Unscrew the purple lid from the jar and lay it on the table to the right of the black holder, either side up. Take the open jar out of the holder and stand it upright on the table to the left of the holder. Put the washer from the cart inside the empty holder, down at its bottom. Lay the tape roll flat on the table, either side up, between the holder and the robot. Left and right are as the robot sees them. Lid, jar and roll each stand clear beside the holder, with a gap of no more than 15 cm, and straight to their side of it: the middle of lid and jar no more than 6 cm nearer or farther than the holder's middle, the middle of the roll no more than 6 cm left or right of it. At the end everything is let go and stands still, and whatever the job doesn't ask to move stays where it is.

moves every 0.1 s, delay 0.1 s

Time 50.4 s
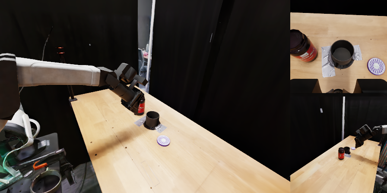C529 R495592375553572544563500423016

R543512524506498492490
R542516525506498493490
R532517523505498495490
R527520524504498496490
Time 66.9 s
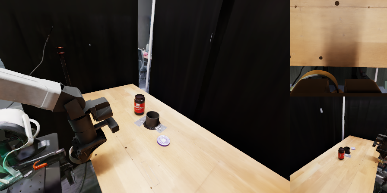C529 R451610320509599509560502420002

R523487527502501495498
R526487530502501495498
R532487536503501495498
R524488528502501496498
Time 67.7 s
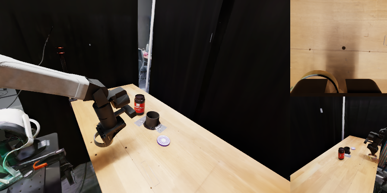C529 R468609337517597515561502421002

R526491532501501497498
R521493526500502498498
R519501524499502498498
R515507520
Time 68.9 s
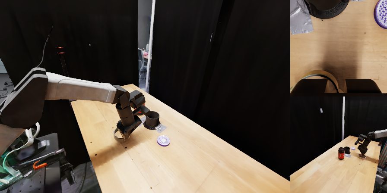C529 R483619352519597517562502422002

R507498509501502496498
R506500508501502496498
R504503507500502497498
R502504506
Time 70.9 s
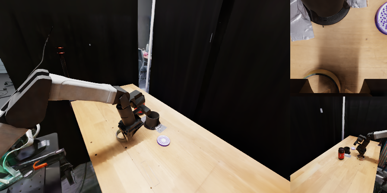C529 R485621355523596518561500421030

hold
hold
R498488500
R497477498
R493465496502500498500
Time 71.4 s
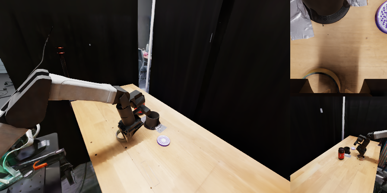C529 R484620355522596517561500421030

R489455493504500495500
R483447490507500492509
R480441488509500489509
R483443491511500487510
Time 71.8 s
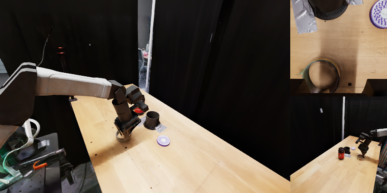C529 R480612351523596518561500421037

R487449496512500485500
R494466502510500488500
R499480505507500492500
R503490507505500494500
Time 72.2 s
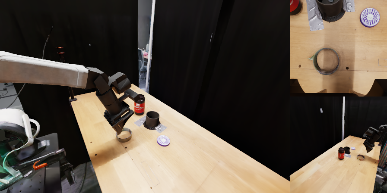C529 R475598348532591525561500421044

R502494505504500496500
R501494504503500496500
R500494504503500496500
R499494503503500497500
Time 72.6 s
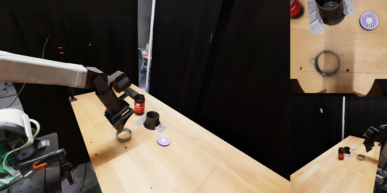C529 R476599349533591526561500421044

R500492503503500497500
R501491502502500497500
R501494502
R500499500
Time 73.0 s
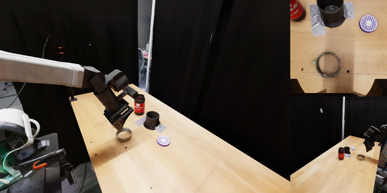C529 R476597349536589528561500421044

R499502499
R499503498
R499503498
R499503498
R499503499
R499503498
R499503498
R499503499
R499503499
R499503499
R499503499
R499503499
R499503499
R499502499
R499502499
R499502499
R499502499
R499502499
R500502499
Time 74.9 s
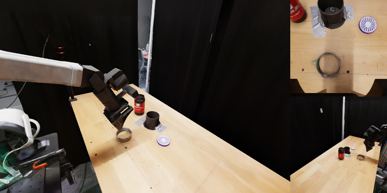C529 R476596350536589528561500421044

done
